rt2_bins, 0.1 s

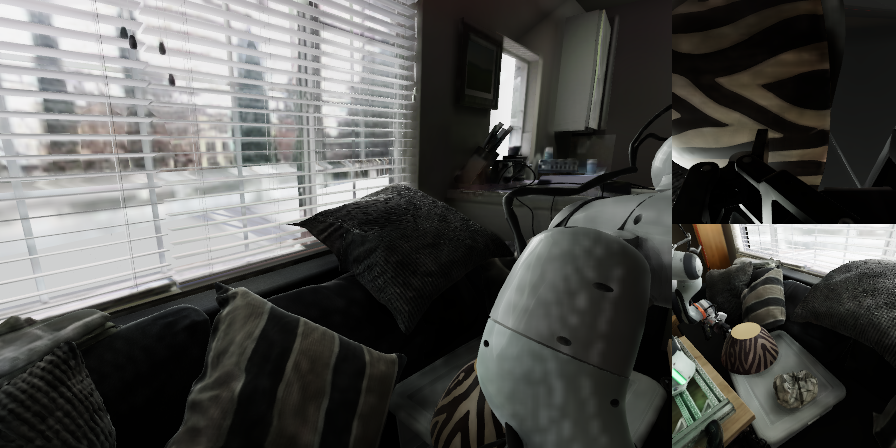R 330 244 172, 11 -96 -25, -3 25 -97, 88. Camera 212 701 732, 67 -71 -21, -73 -68 -3

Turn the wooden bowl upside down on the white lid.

0 128 126 128 141 129 127 1
